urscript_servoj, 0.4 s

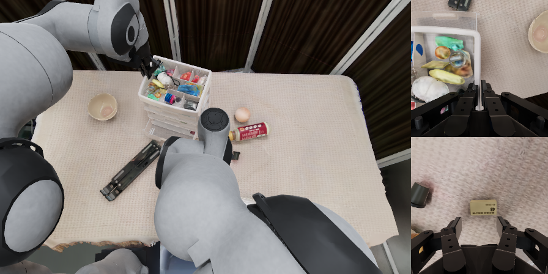R joints 92 25 -58 -149 52 158 108, 392 -75 33, 7 -1 -100, -26 97 -3, 51. L joints -6 17 -5 -105 1 121 145, 617 136 223, -1 0 -100, 37 93 -1, 5. Camera 133 -35 842, 36 -2 -93, -5 -100 1
servoj([1.6133, 0.4297, -1.0045, -2.6004, 0.9129, 2.7528, 1.8877]) # right
rq_move(102) # right
servoj([-0.1005, 0.2949, -0.0880, -1.8265, 0.0252, 2.1131, 2.5308]) # left
rq_move(240) # left

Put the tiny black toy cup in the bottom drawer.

servoj([1.9297, 0.3282, -1.3609, -2.6545, 0.7155, 2.6782, 2.0397]) # right
rq_move(101) # right
servoj([-0.1007, 0.2958, -0.0865, -1.8505, 0.0267, 2.1418, 2.5245]) # left
rq_move(255) # left
